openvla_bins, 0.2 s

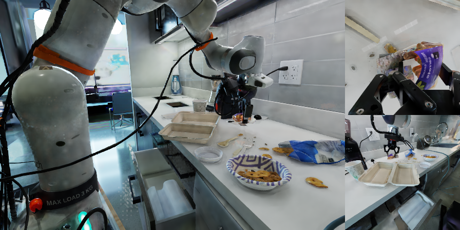R 323 15 823, 7 89 46, 11 -46 88, 58. Camera 290, -4 -97 -24

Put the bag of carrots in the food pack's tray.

128 128 128 128 128 128 177
